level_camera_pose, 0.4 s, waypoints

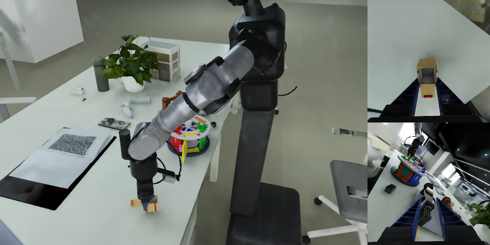R 136 718 1383, -71 0 -70, -53 -65 54, 41. L -138 791 685, 1 100 -1, 18 -1 -98, 40. Camera 834, 0 54 84, 100 0 0
R534680596429500430447435554041 L465698421501600499518499402040

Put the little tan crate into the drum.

R534680596429500430447435554042 L466699420501600499523499403025
